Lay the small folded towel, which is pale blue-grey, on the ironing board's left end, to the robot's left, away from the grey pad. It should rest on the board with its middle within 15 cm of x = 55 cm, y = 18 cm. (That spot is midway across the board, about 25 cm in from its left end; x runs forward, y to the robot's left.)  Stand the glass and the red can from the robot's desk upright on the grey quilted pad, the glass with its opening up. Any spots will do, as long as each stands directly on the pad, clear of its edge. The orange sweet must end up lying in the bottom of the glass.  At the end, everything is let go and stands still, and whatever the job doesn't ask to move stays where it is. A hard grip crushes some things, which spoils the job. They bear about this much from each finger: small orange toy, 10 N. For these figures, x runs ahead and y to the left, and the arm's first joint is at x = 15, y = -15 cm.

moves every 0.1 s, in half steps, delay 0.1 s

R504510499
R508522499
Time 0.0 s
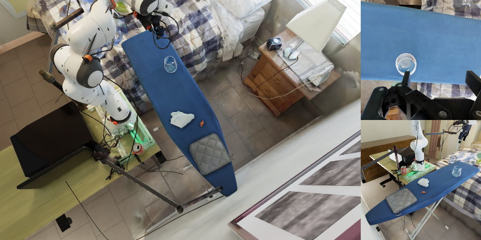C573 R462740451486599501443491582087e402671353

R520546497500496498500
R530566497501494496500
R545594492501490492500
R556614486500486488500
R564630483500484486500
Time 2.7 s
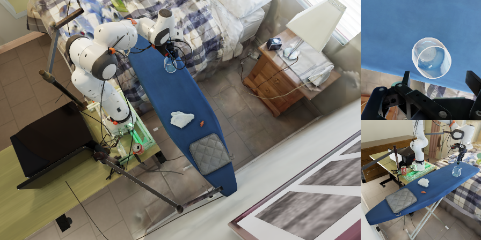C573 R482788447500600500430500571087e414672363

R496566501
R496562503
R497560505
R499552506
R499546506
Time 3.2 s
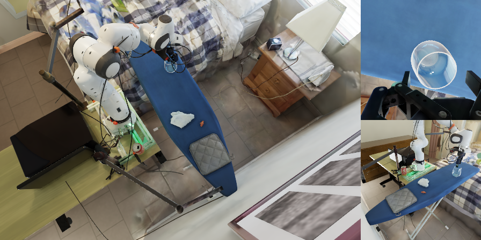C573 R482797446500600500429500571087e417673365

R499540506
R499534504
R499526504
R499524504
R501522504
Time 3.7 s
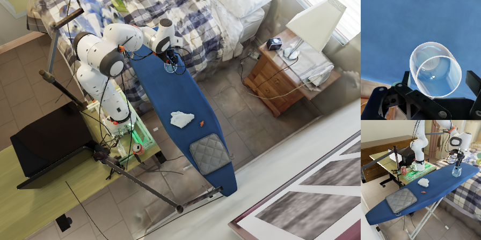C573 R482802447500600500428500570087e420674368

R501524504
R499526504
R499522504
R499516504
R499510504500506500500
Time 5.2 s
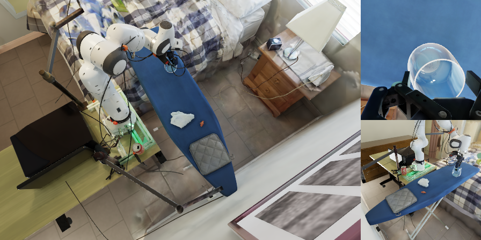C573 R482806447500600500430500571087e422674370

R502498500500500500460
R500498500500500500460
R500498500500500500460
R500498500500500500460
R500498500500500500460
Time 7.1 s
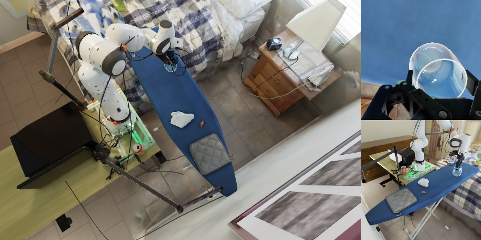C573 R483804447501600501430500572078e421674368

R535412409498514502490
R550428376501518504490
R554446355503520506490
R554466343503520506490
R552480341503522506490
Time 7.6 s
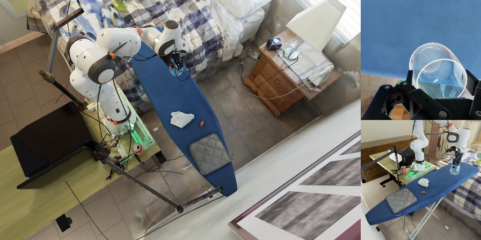C573 R494791429502600499440502580078e413672360

R548486344503522506490
R549490348503524506490
R551490347503524504490
R555490346503526504490
R557490346501526504490
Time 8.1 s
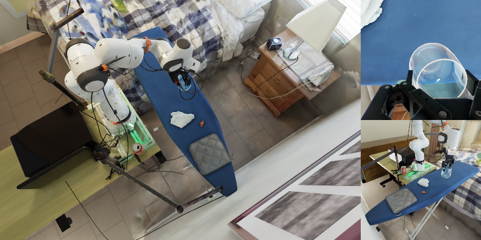C573 R507789400501600500457501590078e410671353

R557490346501526504490
R561490349501526504490
R566488351501526504490
R572490352499528504490
R576494351499528504490
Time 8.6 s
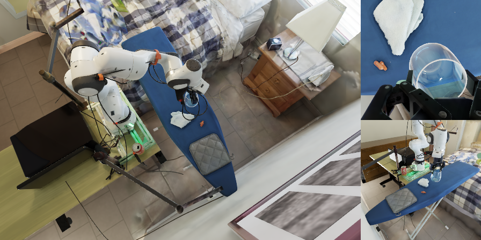C573 R519788371502600501477500597078e412671350

R578498353499528506490
R580500352499526506490
R582500352499526506490
R584502352501526506490
R584502354503526508490
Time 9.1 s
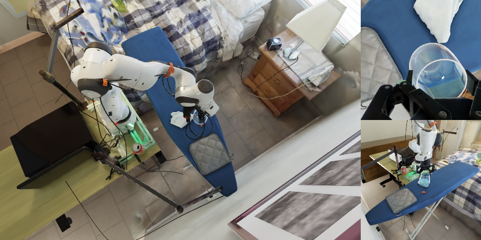C573 R532786342503600499499501600078e421673349

R587502357503524508490
R589504357503522508490
R591506357503522506490
R591516358505520505490
R591524358505518505490
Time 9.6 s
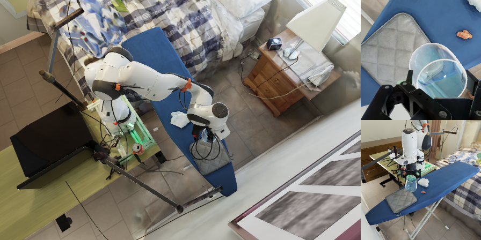C573 R545786313502600498519501598078e437677347

R584538374505514505490
R578550389503510506490
R564566422503506504490
R550574451505502503490
R535566478
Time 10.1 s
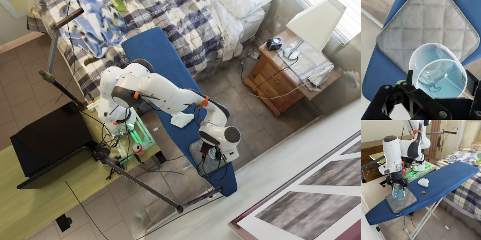C573 R556793291501600498531501595078e454687343

R527554493
R524540500504494499490
R523530502504494497490
R520518501503494495490
R518512501503494495490
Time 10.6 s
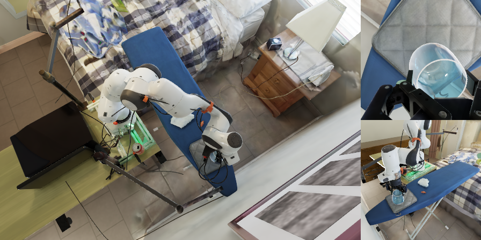C573 R558802289498600499532502595078e461692342

R518510501503494495490
R516510501503494495490
R516510501503494495490
R516510501503494495490
R514510502
R510510500
R508510501
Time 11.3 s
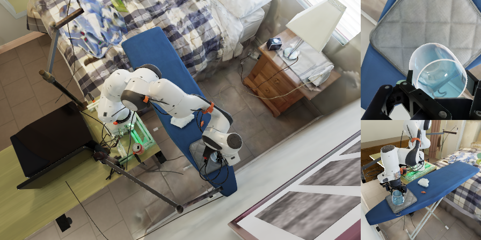C573 R559802289500600500530500595078e461693342

R506508501
R504508501
R502506502
R502506502
R502506502
R500506502
R500506502500502500514
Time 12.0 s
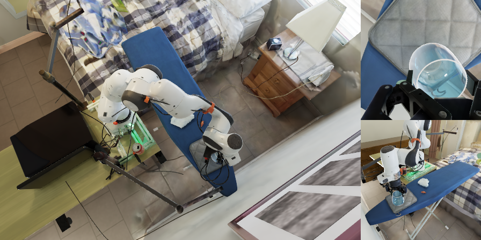C573 R560802288500600500530500596078e462693342

R500506502500502500510
R500506502500502500510
R498504500498500502505
R496498499
R496490499
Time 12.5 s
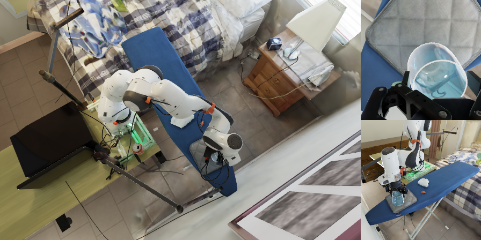C573 R561805289500600500530500596087e462694342

R496488499
R494490499
R492492499
R490492502
R490494502
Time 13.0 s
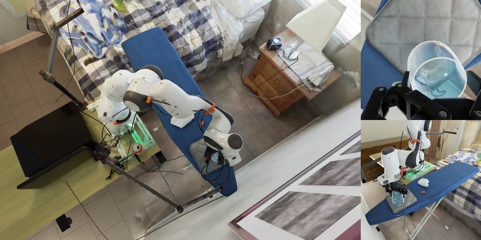C573 R561804289501600500529500596087e463694342

R490480502
R492468501
R493446505501496504500
R492428512503492506500
R486426535504482511500
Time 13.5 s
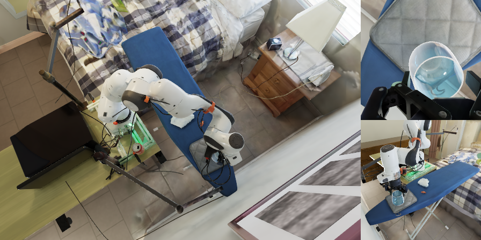C573 R560798289499600500528500596087e461693342

R481432556504472513500
R472454586504454522500
R468476609503442528500
R466496620501434532500
R468510619500430535500
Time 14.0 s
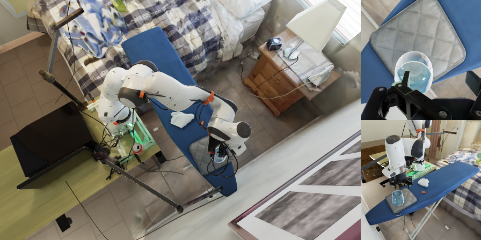C573 R556789301486599501507500600087e458690345

R468518611496428535500
R469522605494426534500
R470528598492426534500
R470536596490426534500
R468544599485426533500
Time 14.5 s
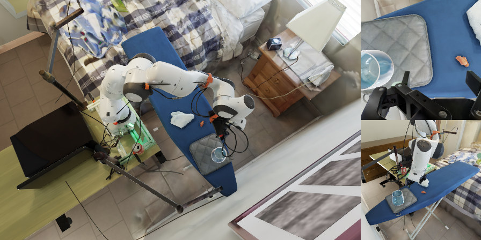C573 R549790323467593486463501593087e459690353

R469552601483426533500
R467562601481428530500
R467568601478432528500
R470578584482442523500
R477584567485450519500
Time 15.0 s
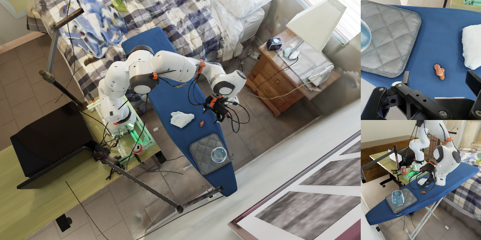C573 R544798342462582458428502569087e460692363

R486576537490464514500
R497568517495472509500
R503550504501482504500
R506534501504488501500
R507522503506492501500
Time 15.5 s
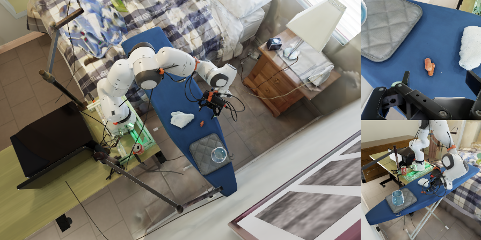C573 R540808349464575444416501555087e463695369

R507516503506492499500
R507516503506494499500
R505516503506494499500
R503514504506494499500
R498512502
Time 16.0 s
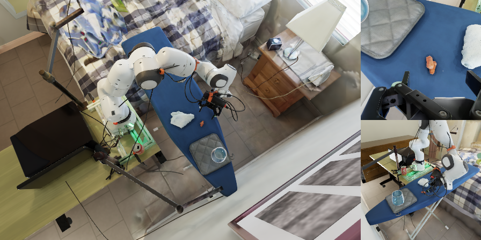C573 R541809349466576444415501553087e463696369

R498506500
hold
hold
R498496502
R498496502
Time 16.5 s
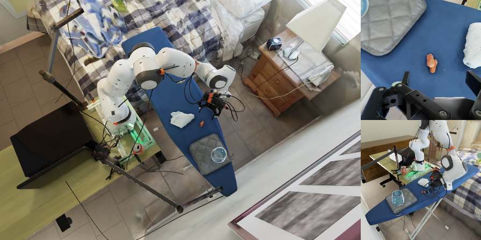C573 R541811349467577445414500552087e463696369

R498496502
R498496502
hold
hold
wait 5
R497508496500502500462
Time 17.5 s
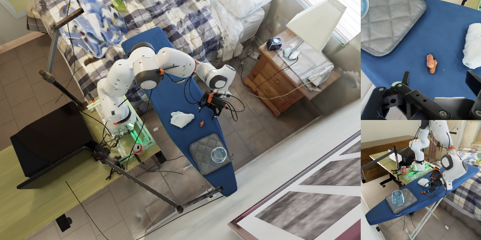C573 R541810349467577445414500552087e462695369

R494514491500500502462
R488528480500500500464
R487540470500500500474
R485548462500500500484
R485548458498500500494
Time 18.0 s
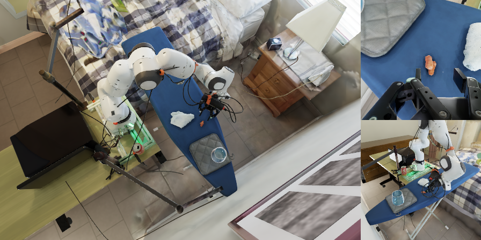C573 R539814347466577446414499552052e463695368

R490542463
R494534466
R500530474
R502526475
R507520481
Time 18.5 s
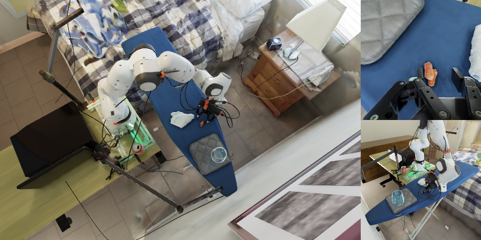C573 R535820343466577447415498552049e463695367

R509516482
R512512486
R512510486
R512508486
R512508486
